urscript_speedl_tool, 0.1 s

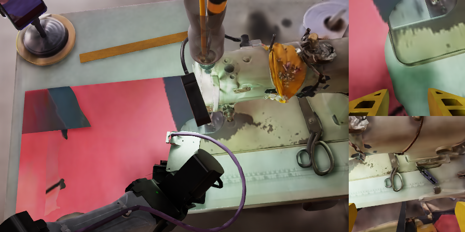R 289 565 261, 2 89 45, 100 1 -5, 93. L -37 834 246, 9 81 59, 99 1 -15, 33. Camera 863, -6 91 40, 100 7 0

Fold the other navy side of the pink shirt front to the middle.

speedl(in_tool([0.000, 0.000, 0.000, 0.00, 0.00, 0.00]), a=5) # right
rq_move(0) # right
speedl(in_tool([-0.018, 0.000, 0.028, 0.00, 0.00, 0.00]), a=5) # left
rq_move(163) # left
